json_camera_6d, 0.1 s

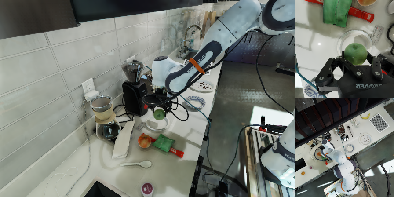R 71 97 860, 3 84 55, -95 -15 28, 70. Camera 640, -3 -83 -55
{"arm": {"position": [0.071, 0.097, 0.860], "rotation": [-0.313, 0.529, -0.789, -0.949, -0.150, 0.276], "gripper": 0.070}}

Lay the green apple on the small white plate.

{"arm": {"position": [0.065, 0.105, 0.874], "rotation": [-0.313, 0.530, -0.788, -0.949, -0.145, 0.279], "gripper": 0.055}}
